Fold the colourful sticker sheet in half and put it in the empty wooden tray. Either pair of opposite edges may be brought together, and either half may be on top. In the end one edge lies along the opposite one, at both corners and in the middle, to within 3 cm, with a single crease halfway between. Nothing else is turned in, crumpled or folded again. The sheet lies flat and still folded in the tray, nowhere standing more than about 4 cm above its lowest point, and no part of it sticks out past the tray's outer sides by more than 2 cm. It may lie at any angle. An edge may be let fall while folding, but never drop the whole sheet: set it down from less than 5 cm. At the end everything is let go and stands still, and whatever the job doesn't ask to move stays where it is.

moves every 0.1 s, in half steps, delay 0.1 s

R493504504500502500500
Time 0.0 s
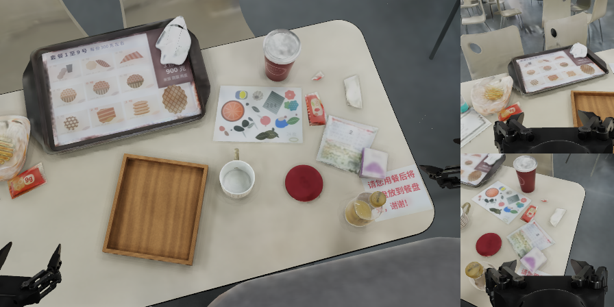C573 R601724320465583544580502560090e645632202 L415722278503559581600500496089e447678137

R483510508500506500500
R463520514498510499492e514486537
R447526520498512499491e520484555
R425540523496514499485
R411550529496520499489
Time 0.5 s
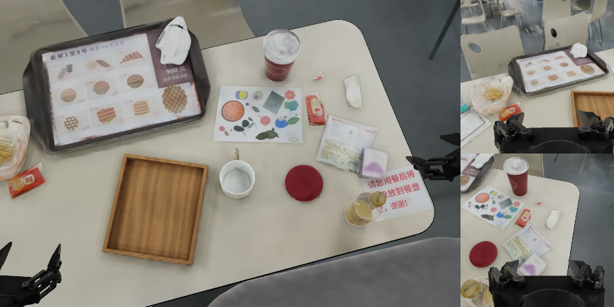C573 R594730326473584548587501549080e647632214 L415722278503559581600500496089e447678137

R397550535498520501484e527516641
R392548538498518501488e518504671
R394556530494518498483
R390556529494518498489
R391554534494518498484
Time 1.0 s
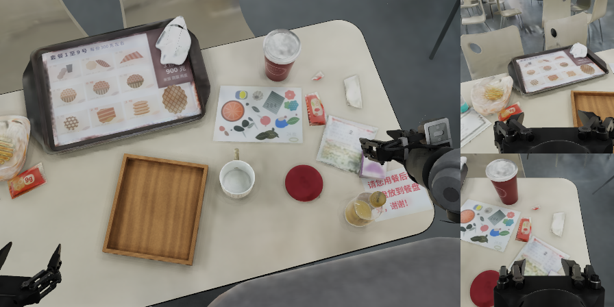C573 R572742336486584552597501524056e647636251 L415722278503559581600500496089e447678137

R392556536494516498489
R394556537495516496484
R399554534497516497489
R408542530498514499487
R425536523496512499492
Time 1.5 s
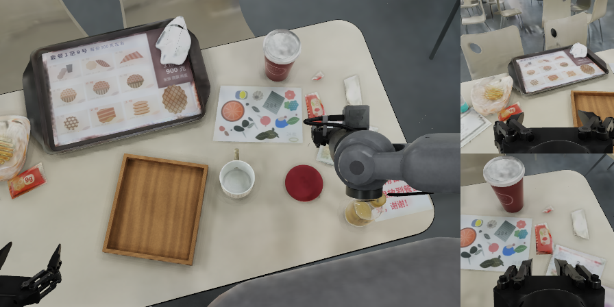C573 R550755346497586551600501504035e630641292 L415722278503559581600500496089e447678137

R450524517498508499493
R463516513
R484510504
R493504502
hold
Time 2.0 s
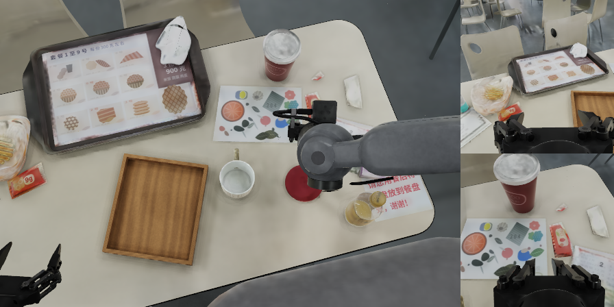C573 R543758349499587550600500501029e619645302 L415722278503559581600500496089e447678137

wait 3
R500506506
R501514513500502500500
R503532526
R503546534
R505556541
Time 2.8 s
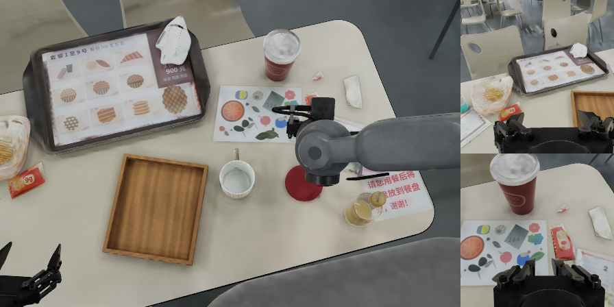C573 R543764354499586550600501500029e617647303 L415722278503559581600500496089e447678137

R505562543
R505554533500502500500
R504544522
R499528510
R499518504
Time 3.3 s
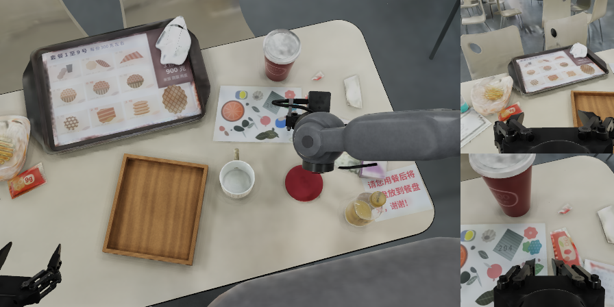C573 R544776361500586550600501499029e612652306 L415722278503559581600500496089e447678137

R498510499
R498508499
R499506498498500499471
R501504498498500499471
R505506497499500498483
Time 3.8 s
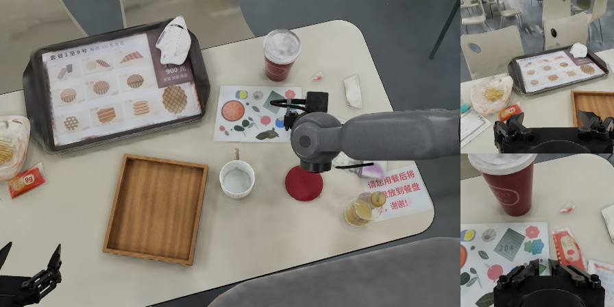C573 R543777362500587550600501498009e611653306 L415722278503559581600500496089e447678137

R503504497501500498492
R501502496500498500492
R501502496500498500492
hold
hold
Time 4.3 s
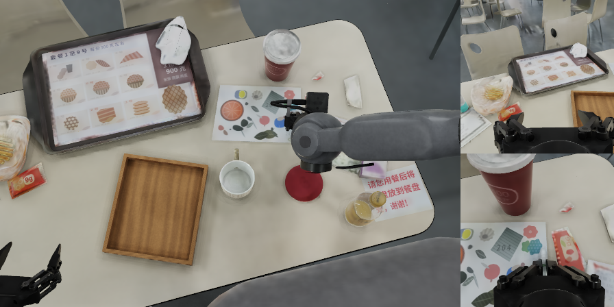C573 R543777362500586550600501499009e611653306 L415722278503559581600500496089e447678137

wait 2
R501492498
R499484496
R490468497
R479452502
R459438505
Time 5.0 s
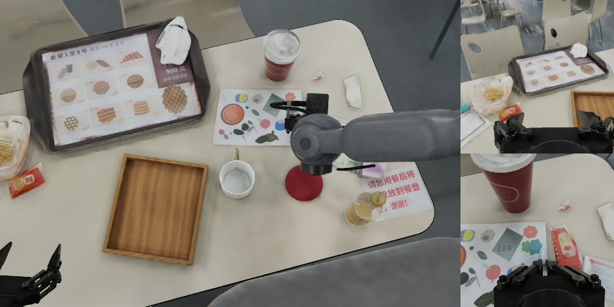C573 R543773359501587549600499499009e611651307 L415722278503559581600500496089e447678137

R446430506
R424420504
R410412502
R391408503
R381408504
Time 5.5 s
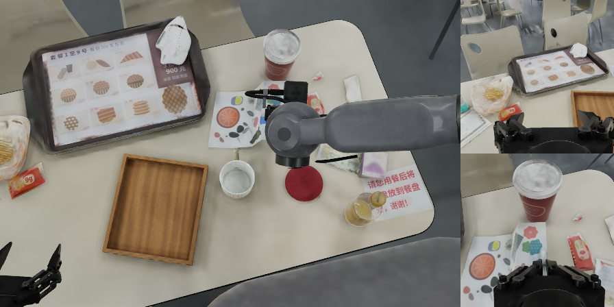C573 R527755357502587549600499498009e604646311 L415722278503559581600500496089e447678137

R378404505
R380402506
R396396508
R409390508e431434524
R423388508503494503492e445422518
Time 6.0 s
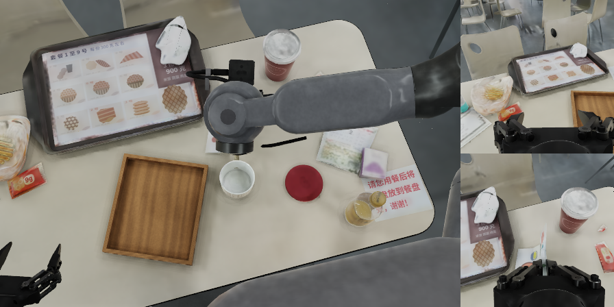C573 R503733355501588548600500498009e589639318 L415722278503559581600500496089e447678137

R437384511504490499492
R449396504504482499492
R452402501504474499492
R458420493504464495492e498436493
R457428492506456493492e503436490
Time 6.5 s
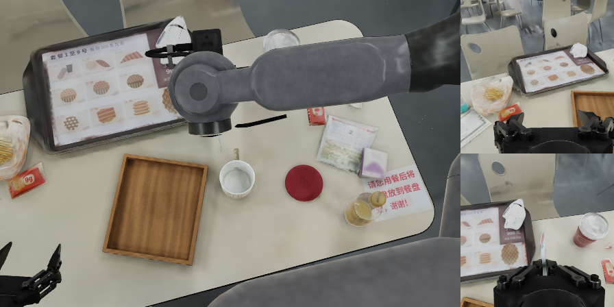C573 R491711354494587548598496519009e583625320 L415722278503559581600500496089e447678137

R456448488507446490492
R451466482507438490492
R450482480509432490492
R450490480511430491492
R453496474513432491492
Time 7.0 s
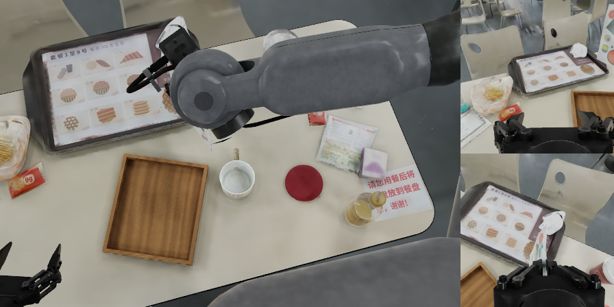C573 R478704348475586545568483571009e584616318 L415722278503559581600500496089e447678137

R454500471512436493492e505460489
R458510459510444494492e494452490
R466510459514450494492
R464524442509460496492
R468534431504468499492e466476501
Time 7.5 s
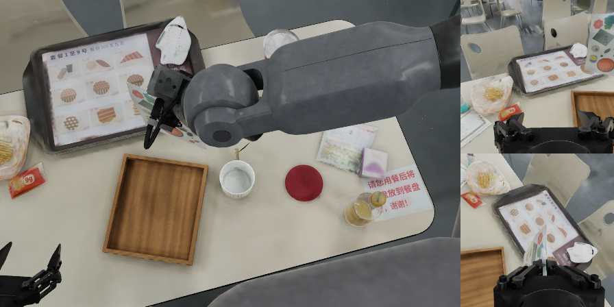C573 R468708337459583537526472592009e583612317 L415722278503559581600500496089e447678137

R469546417500476500492e452472501
R478550417501482498492
R479560405496488501492
R481568397489496501492e436516513
R482572393483498501492e435524511
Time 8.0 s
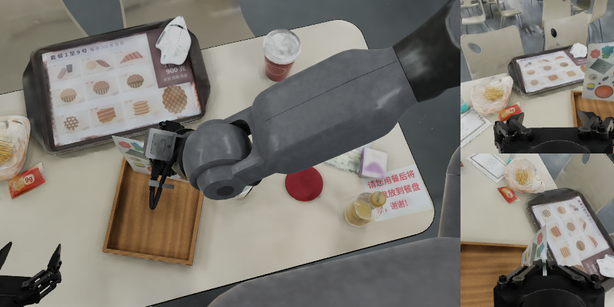C573 R462722315454584528515476596009e573614319 L415722278503559581600500496089e447678137

R481568397485496502492
R484568402481498503492
R485566404479498502492
R487556421481498503492
R488548432483498501492e492576506
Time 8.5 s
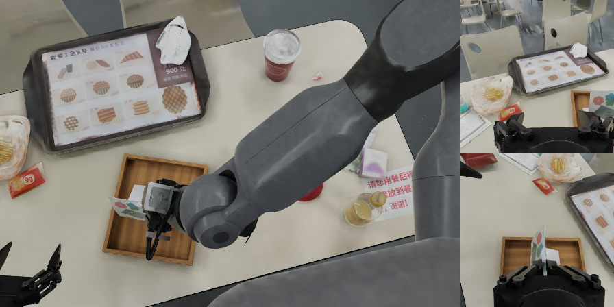C573 R459739291452586514514492599009e562625322 L415722278503559581600500496089e447678137

R487538449487500503492e501574504
R485528456489502503492
R489516474493502502492
R488508482e506534500
R491502493e511526499
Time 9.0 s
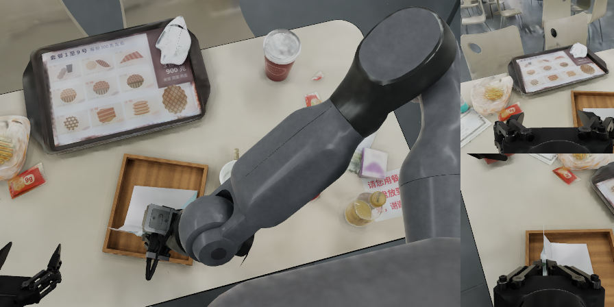C573 R458746281452587507514499599009e561637322 L415722278503559581600500496089e447678137

R492498500
R492494506
R492494506
R493494504
R493494504
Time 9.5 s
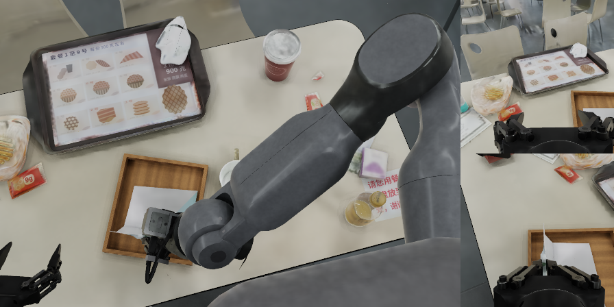C573 R458746281451587507514500599009e562640322 L415722278503559581600500496089e447678137

R495496505
R497496503
hold
hold
hold
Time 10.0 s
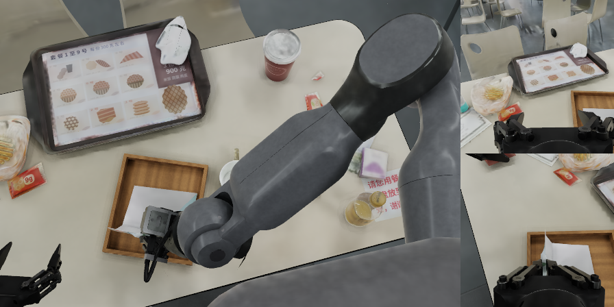C573 R457746281451587507514500599009e563639322 L415722278503559581600500496089e447678137

hold
R501502511
R504502524
R510508555
R512514574
R517522588
R517528588
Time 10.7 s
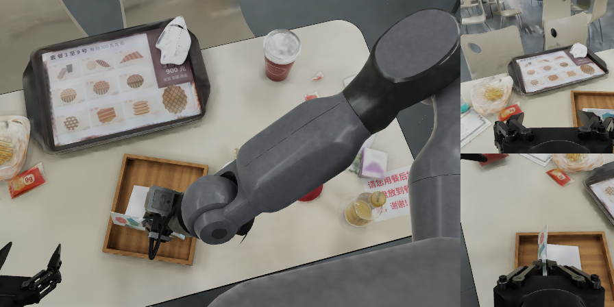C573 R458748293450586506513500599009e567638322 L415722278503559581600500496089e447678137

R519542582
R516552577
R514564562
R513572551
R512568532
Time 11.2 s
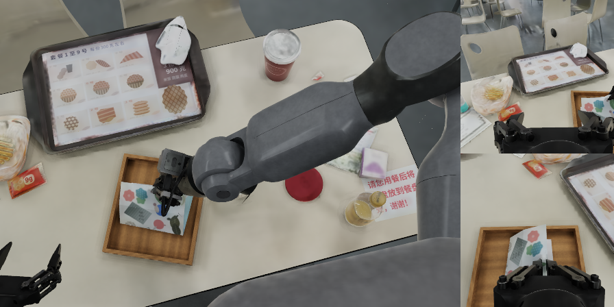C573 R461760311450586507514500599009e571640322 L415722278503559581600500496089e447678137

R509562519
R504544507
R505532504
R502516499
R503508497
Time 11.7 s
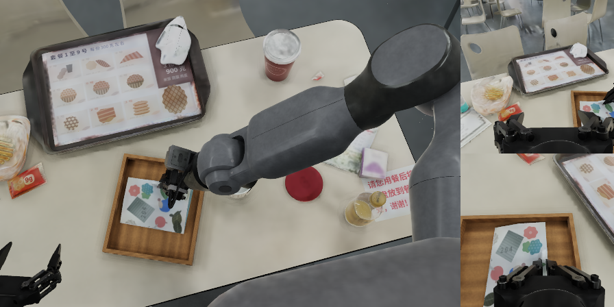C573 R462769314451587507514500599009e569645322 L415722278503559581600500496089e447678137

R501504496
R501504498
R501504498
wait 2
R500500500498498501519
R500498500498498501519
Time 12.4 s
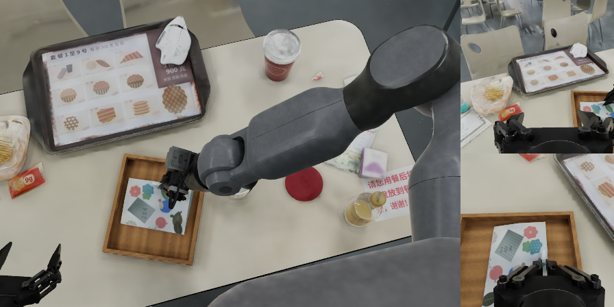C573 R461769313450587506513501599011e569644322 L415722278503559581600500496089e447678137

R505488505500502500521
R506478502500502500510
R509454496500500500521
R513436497500498500518
R513420499499498502530
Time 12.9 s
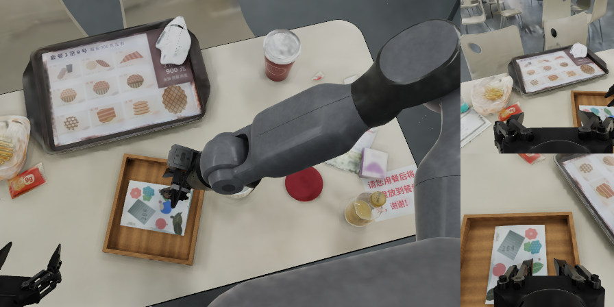C573 R464762313451587507514500599045e573640322 L415722278503559581600500496089e447678137

R512414501499500502521
R512414501499500502529
R510416501501500502520
R508436502501500502518
R504456501499500502510
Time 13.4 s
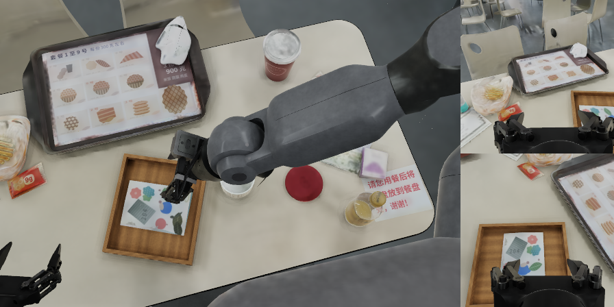C573 R468744313451587507514500599084e580628321 L415722278503559581600500496089e447678137

R502478499498500501505e501470496
R497488497e494476498
R501498498
R499498496
R499500496
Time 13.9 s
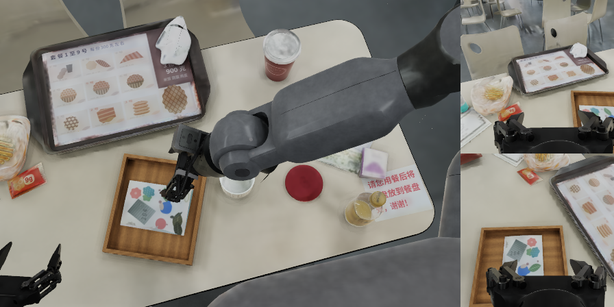C573 R468741313451587507514500599088e581624320 L415722278503559581600500496089e447678137

R497498495
hold
hold
hold
hold
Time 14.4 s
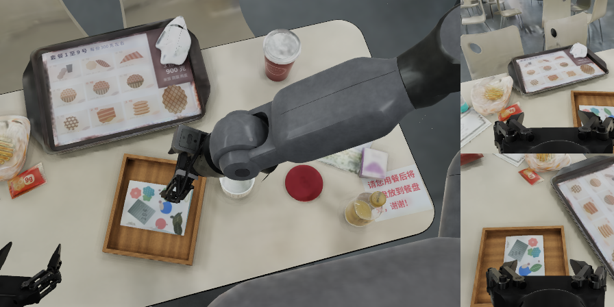C573 R468741312451587506514501599088e581624320 L415722278503559581600500496089e447678137

hold
hold
hold
hold
hold
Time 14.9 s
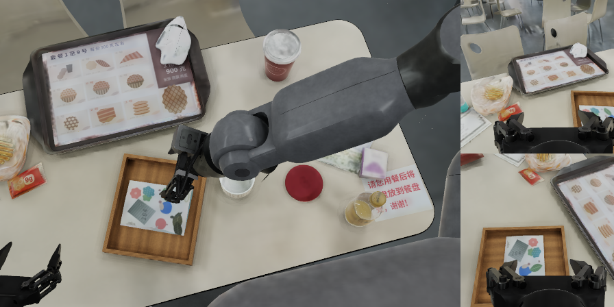C573 R468741312451587506514501599088e581624320 L415722278503559581600500496089e447678137

hold
hold
hold
hold
hold
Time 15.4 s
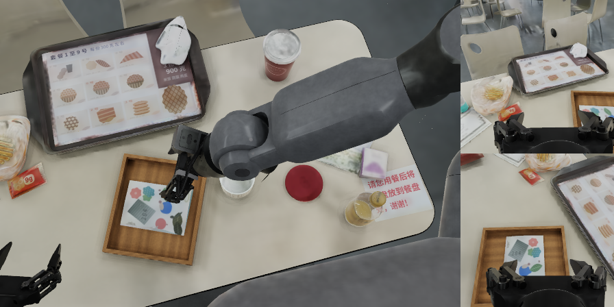C573 R468741312451587506514501599088e581624320 L415722278503559581600500496089e447678137

done
